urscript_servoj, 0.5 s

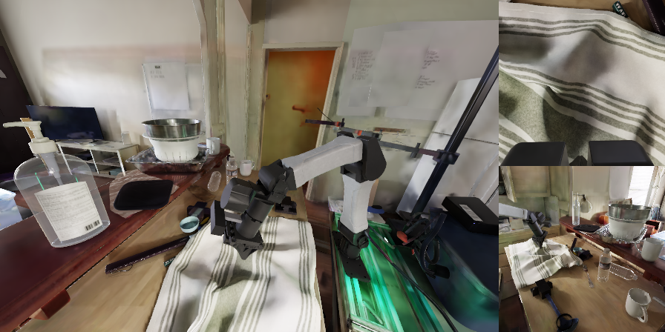R joints 29 105 86 -46 2 2, 351 192 69, 38 17 -91, 44 -90 1, 0. Camera 284 500 473, 20 -91 -37, -97 -23 4
servoj([0.5105, 1.8297, 1.4929, -0.8046, 0.0340, 0.0404])
rq_move(255)

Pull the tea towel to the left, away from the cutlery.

servoj([0.5193, 1.8726, 1.4779, -0.7858, 0.0043, 0.0082])
